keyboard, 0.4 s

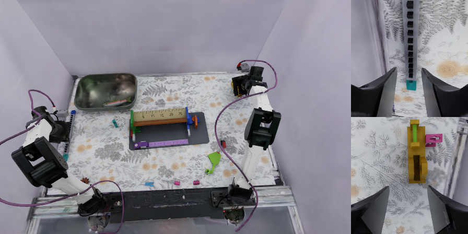R 377 883 666, -7 73 68, 97 -11 21, 62. L -566 913 362, -16 96 25, 99 14 9, 39. Camera 966, 1 88 48, 100 -1 0

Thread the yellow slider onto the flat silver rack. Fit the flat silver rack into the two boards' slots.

R> d3 f11 w9 L> x1
